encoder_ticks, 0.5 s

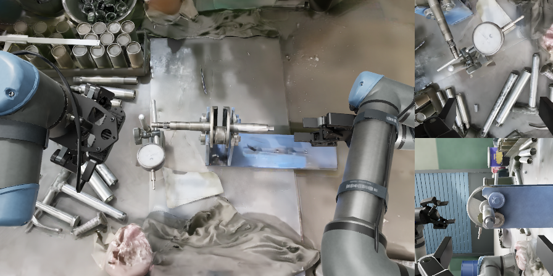R joints -88 -148 -47 -163 160 -89, 646 -110 192, -37 93 -1, 0 -1 -100, 88. L joints -70 -72 -108 -82 82 109, 431 228 329, 17 -8 -98, -99 -1 -17, 87. Camera 288 -41 1048, 29 12 -95, 40 -92 1
1045,364,1512,192,3870,1035,88,1257,1225,824,1110,2983,3290,87

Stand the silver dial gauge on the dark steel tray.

1045,364,1512,192,3870,1035,88,1139,1141,837,1125,3041,3609,87
